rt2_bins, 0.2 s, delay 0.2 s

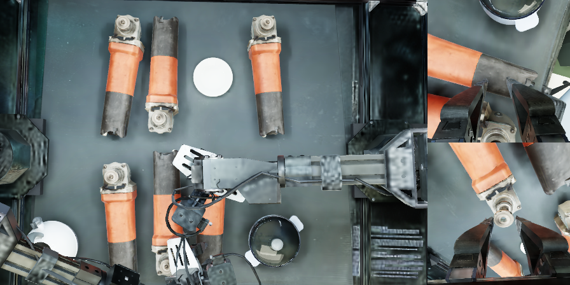R -22 -33 128, -2 -3 -100, 49 87 -4, 30. L -215 -19 80, 16 -46 -87, -95 -31 -1, 25. Camera 1 -8 852, 5 -3 -100, 1 -100 3

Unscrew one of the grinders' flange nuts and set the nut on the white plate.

0 128 128 128 128 128 128 255 128 128 128 128 128 128 155
